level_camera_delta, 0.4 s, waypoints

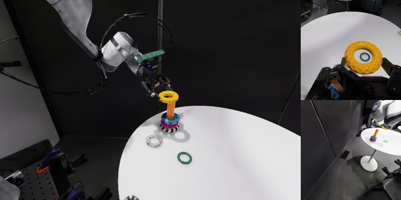R 64 293 579, 62 56 -55, -69 5 -72, 83. Camera 528, -1 48 88, 100 1 0

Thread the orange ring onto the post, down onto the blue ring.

R515501554496504504479
